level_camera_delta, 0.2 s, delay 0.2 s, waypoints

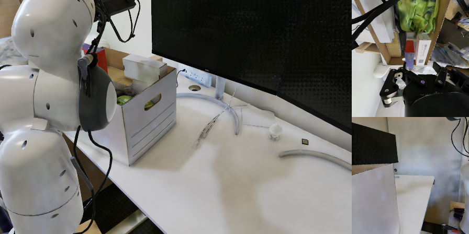R -287 330 893, -32 93 21, -55 0 -83, 88. Camera 734, 0 59 80, 100 0 0

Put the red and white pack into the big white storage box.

done
